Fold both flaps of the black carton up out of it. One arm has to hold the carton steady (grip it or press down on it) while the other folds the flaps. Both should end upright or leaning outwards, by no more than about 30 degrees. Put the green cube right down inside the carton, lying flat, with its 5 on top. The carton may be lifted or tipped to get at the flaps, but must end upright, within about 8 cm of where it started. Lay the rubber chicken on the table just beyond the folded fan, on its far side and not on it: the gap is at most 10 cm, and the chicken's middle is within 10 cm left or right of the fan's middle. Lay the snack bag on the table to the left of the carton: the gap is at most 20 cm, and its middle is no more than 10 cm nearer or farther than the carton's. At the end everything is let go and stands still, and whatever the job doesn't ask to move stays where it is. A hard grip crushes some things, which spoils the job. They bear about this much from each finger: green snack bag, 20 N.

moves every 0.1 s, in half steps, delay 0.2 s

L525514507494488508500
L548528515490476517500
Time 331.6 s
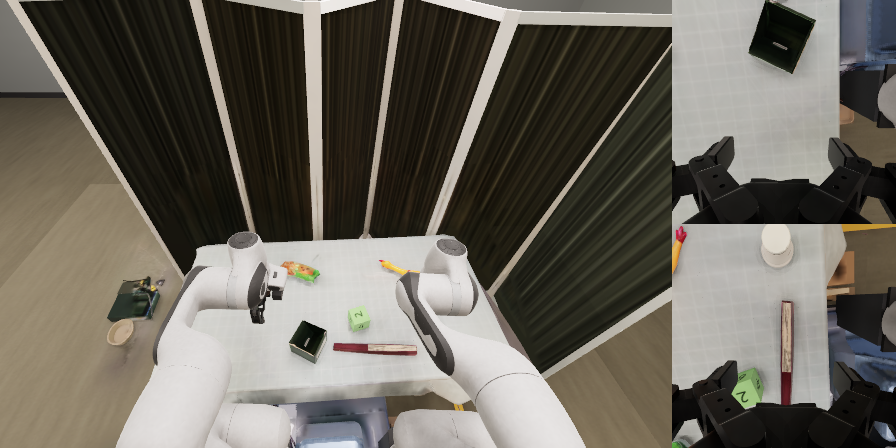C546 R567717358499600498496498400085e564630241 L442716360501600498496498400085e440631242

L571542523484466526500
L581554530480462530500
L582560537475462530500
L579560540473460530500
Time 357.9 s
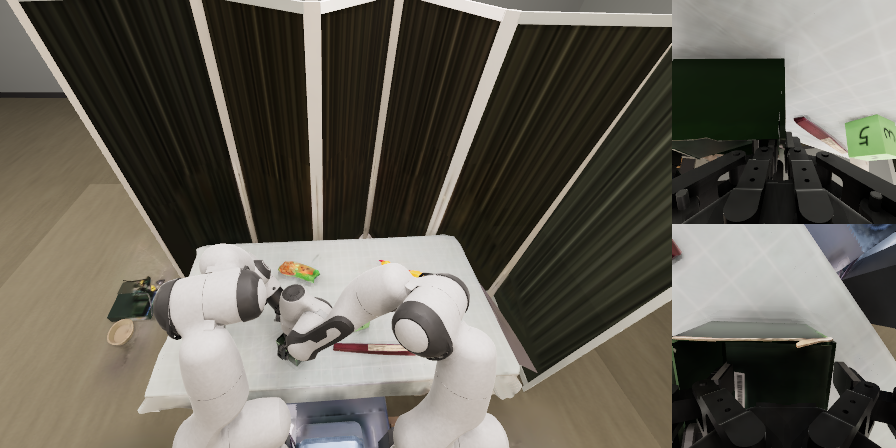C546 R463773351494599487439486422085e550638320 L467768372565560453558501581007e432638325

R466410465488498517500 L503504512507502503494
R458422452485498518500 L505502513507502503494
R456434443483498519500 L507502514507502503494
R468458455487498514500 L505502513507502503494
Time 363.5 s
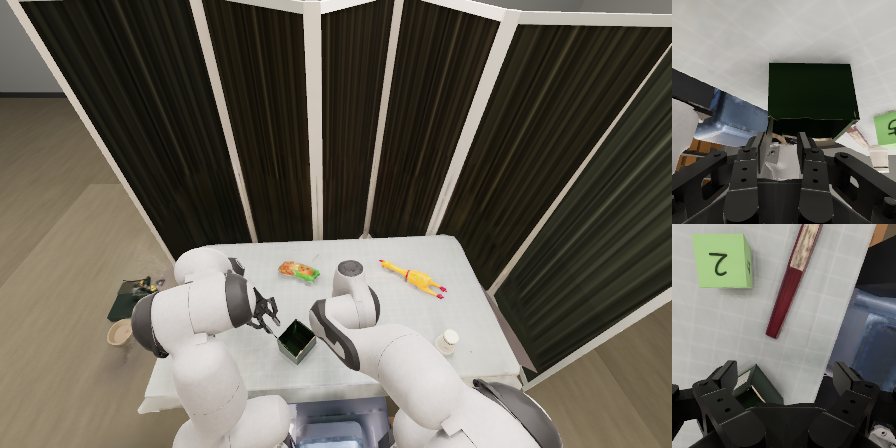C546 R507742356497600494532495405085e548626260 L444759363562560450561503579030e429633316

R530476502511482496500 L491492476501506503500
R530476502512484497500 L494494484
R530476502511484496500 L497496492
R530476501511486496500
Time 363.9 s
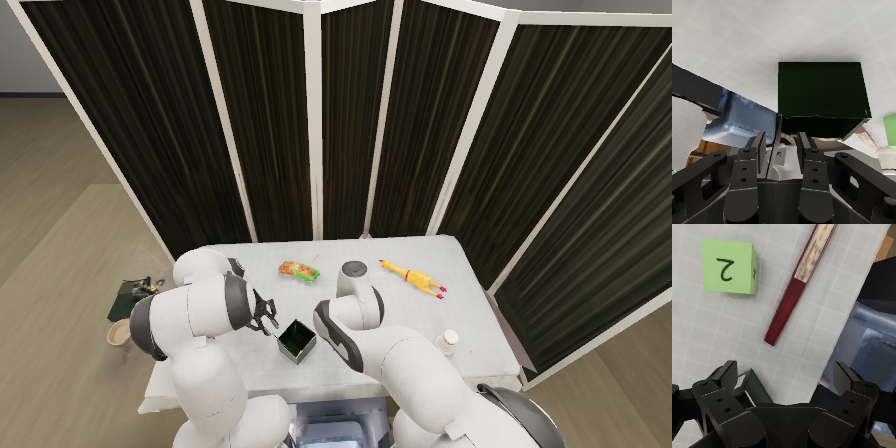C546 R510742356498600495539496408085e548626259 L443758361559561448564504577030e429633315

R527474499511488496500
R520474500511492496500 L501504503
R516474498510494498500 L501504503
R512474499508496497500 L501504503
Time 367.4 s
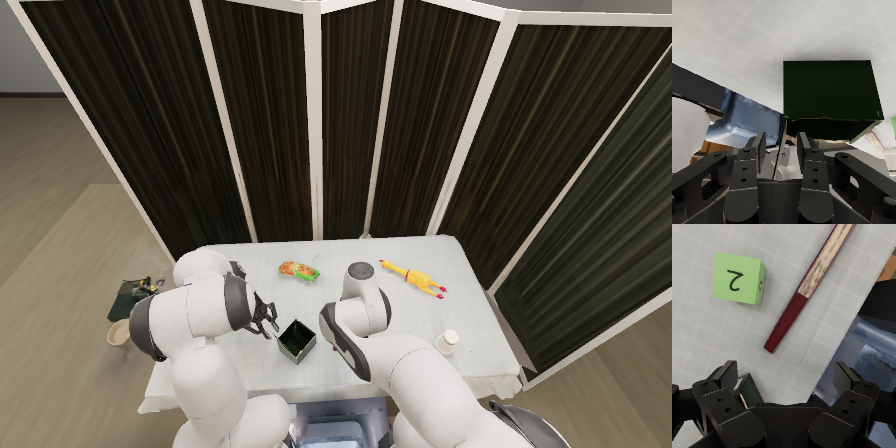C546 R514739356499600499547500412085e550627253 L445761357558561446565504576030e429633315

L533526480504494500500
L529522485504494500500
L526520486504494500500
L525520487504494500500
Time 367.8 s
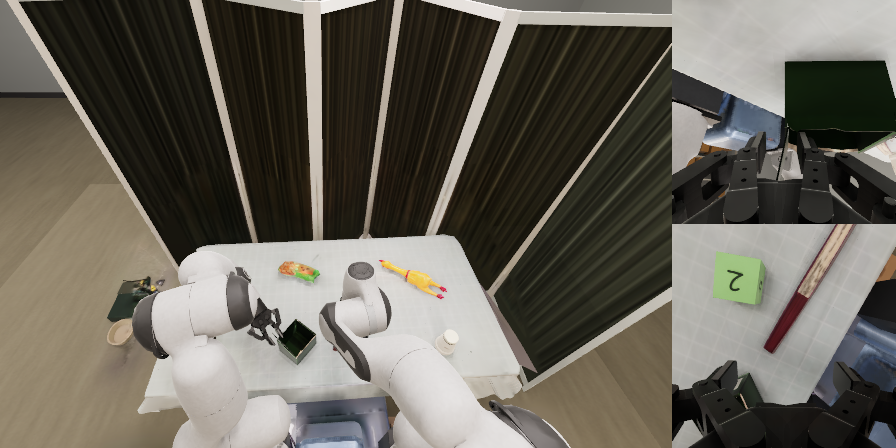C546 R514739356499600499547500412085e550627253 L447765354558561446565505575030e430633316

L525520487504496500500
L525520487
L524518491
L520514494
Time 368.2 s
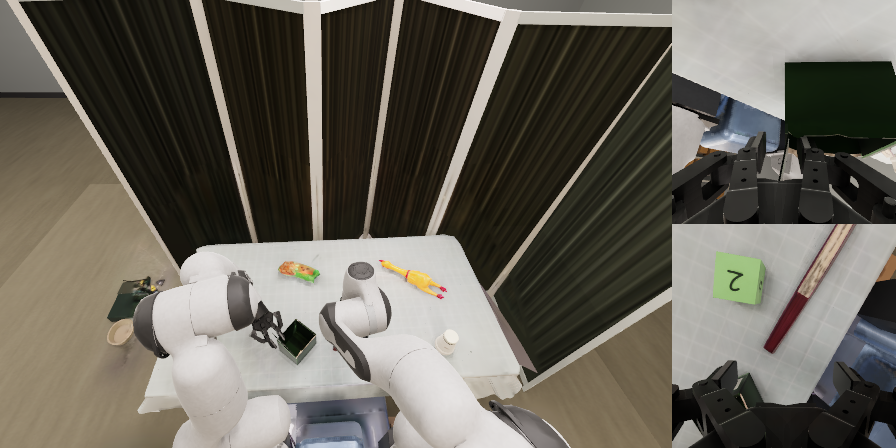C546 R514739356499600499547500412085e550627253 L449767353558561446566504575030e430633316

L518510495503494499500
L515508496503494499500
L514506498503494499500
L512506497
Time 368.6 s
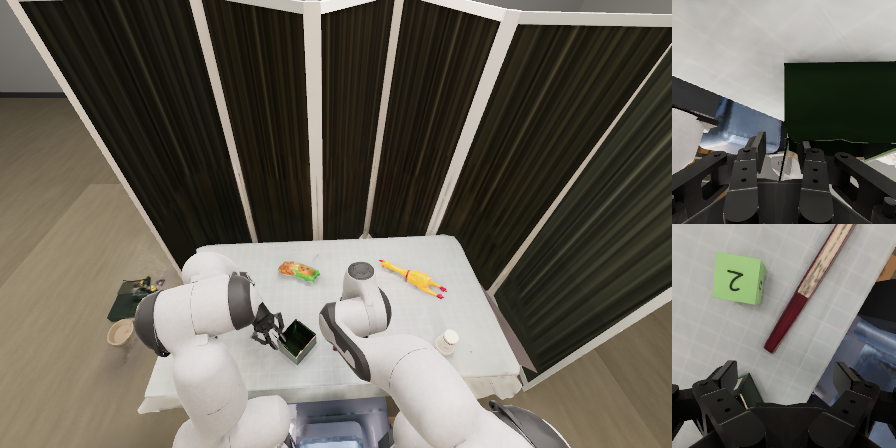C546 R514739356499600499547500412085e550627253 L450768352558561446565504576030e430633317

L508502497
L505500498
hold
L500496500
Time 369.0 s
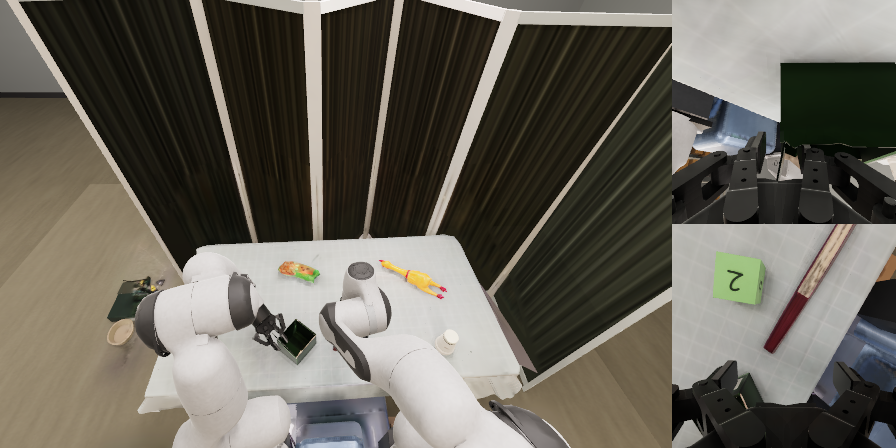C546 R514739356499600499547500412085e550627253 L452769352560561448564503577030e431633317

L500494500
L500494500
L500494500
L500494500
L500496500
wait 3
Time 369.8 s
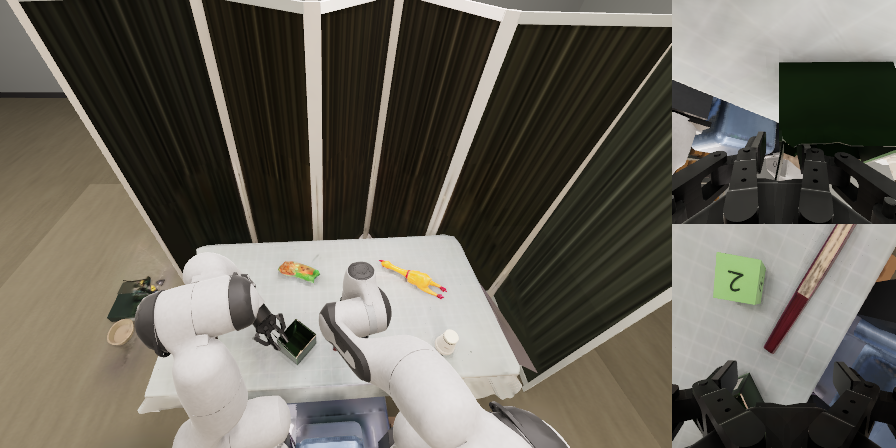C546 R514739356499600500547500412085e550627253 L452769352560561448564503577030e431633316

hold
L500500500500500500470
L500500500500500500470
L500500500500500500473
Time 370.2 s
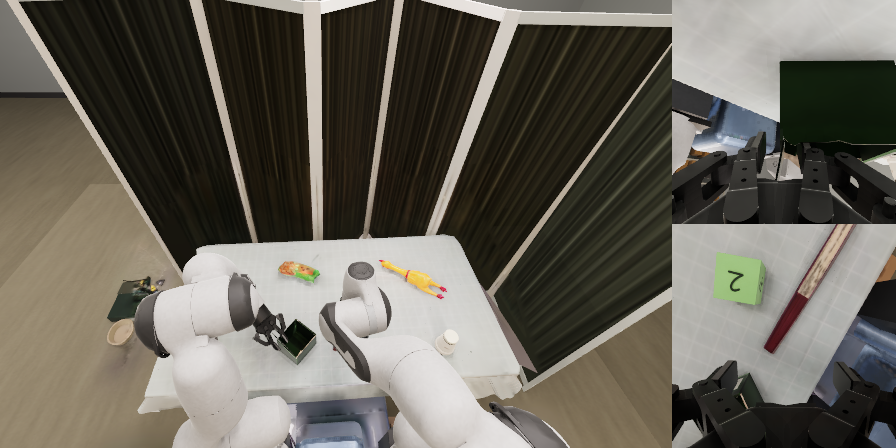C546 R514739356499600500547500412085e550627253 L452769352560561448564503577029e431633316

L500500500500500500487
hold
hold
hold
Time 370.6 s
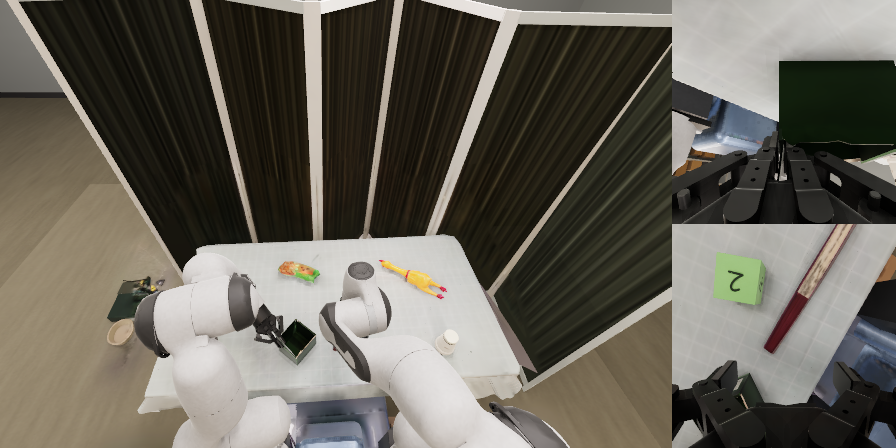C546 R514739356499600499547500412085e550627253 L452769352560561448564503577005e431632315

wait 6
L497484501
L497470503
L497436503513500491496
L497408501524500480496
L496392500537498473496
L490386498541498468496
L486392496543496467496
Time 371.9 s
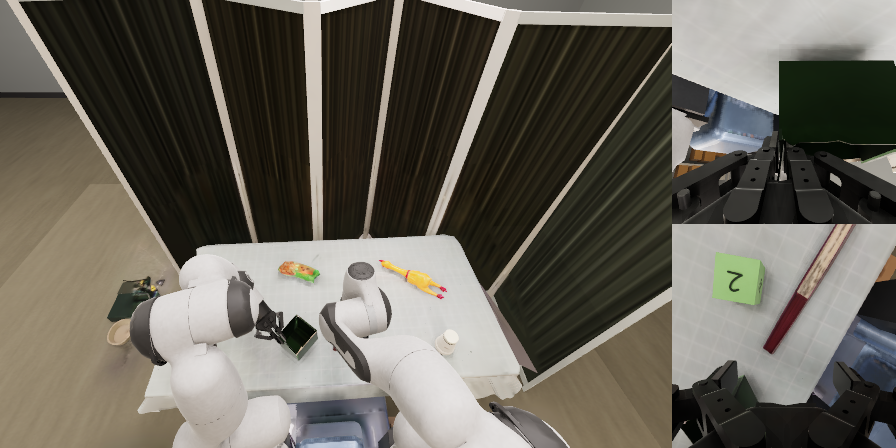C546 R514739356499600499547500412085e550627253 L453760354563562453565491576005e432629308

L487400499544498465496
L488410503542498464496
L489416506542498464496
L488420508542498464496
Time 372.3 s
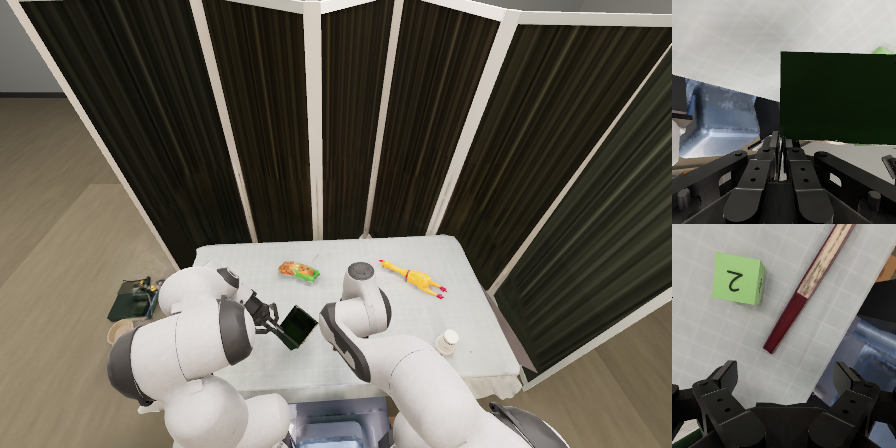C546 R514739356499600499547500412085e550627253 L452744355574559468560463571004e434625294

L487420509542498464496
L487420509542498464496
L487418509542498464496
L485418509542500464496
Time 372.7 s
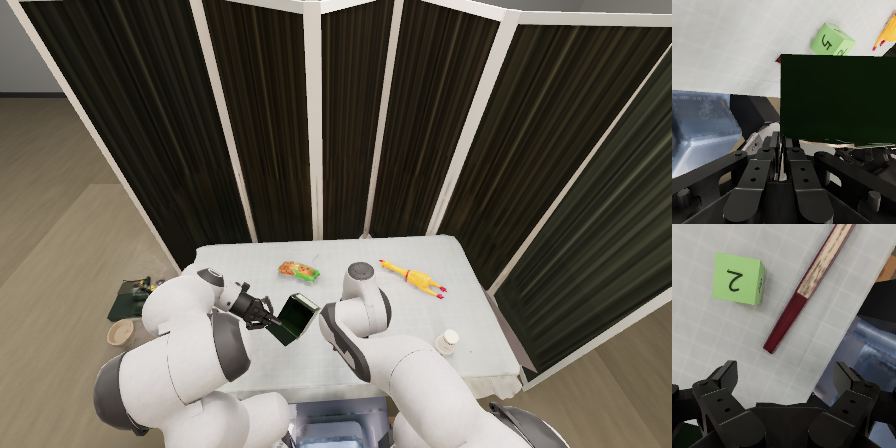C546 R514739356499600499547500412085e550627253 L451732357584550481551438559004e435623286

L485416509542500464496
L484416510542500464496
L483416514542498464496
L480414515542498464496
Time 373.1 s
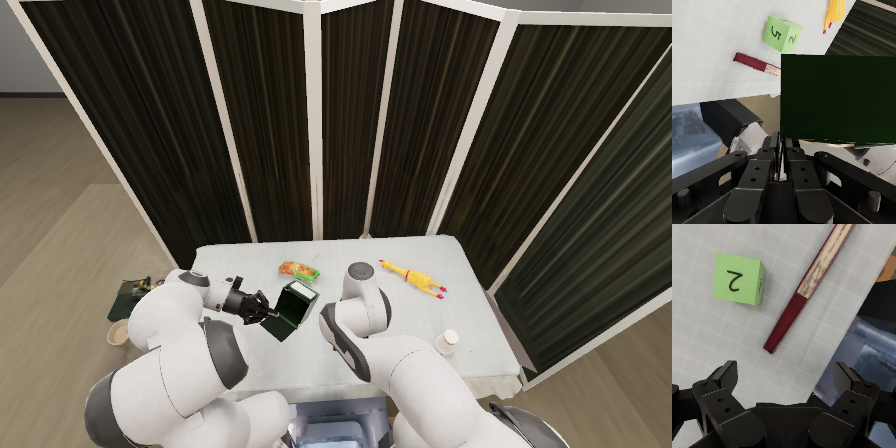C546 R514739356499600499547500412085e550627253 L451720359592538491538418542004e435623282

L479414517542500466496
L477414518542500466496
L477414518542500466496
L477414518540500465496
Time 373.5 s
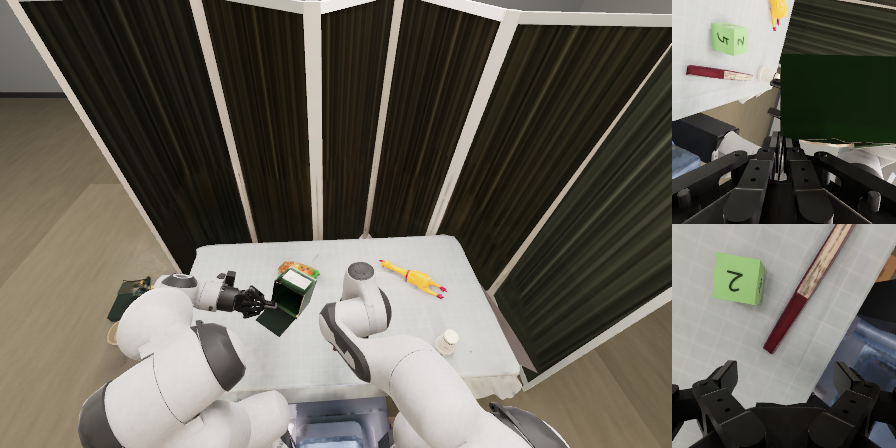C546 R514739356499600499547500412085e550627253 L450708361598522498522405521004e434623280

L475416517541502464496
L476474515521502479496
L475532513501502494496
L477578512485502504496
